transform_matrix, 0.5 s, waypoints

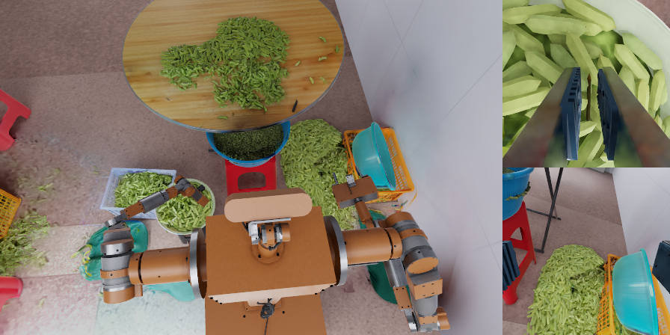R 386 -398 -53, 93 -1 -36, 9 -96 28, 88. L 455 270 -345, 9 -15 -98, -75 -67 4, 10. Camera -146 36 1105, 46 -3 -89, -9 -100 -2
right matrix: 0.344 0.091 0.934 0.386 0.290 -0.957 -0.014 -0.398 0.893 0.276 -0.356 -0.053; gripper: 0.088
left matrix: 0.661 -0.745 0.089 0.455 -0.730 -0.666 -0.154 0.270 0.174 0.037 -0.984 -0.345; gripper: 0.010

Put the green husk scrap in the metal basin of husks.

right matrix: 0.344 0.091 0.934 0.385 0.290 -0.957 -0.014 -0.400 0.893 0.276 -0.356 -0.055
left matrix: 0.661 -0.745 0.089 0.462 -0.730 -0.666 -0.154 0.270 0.174 0.037 -0.984 -0.339; gripper: 0.040
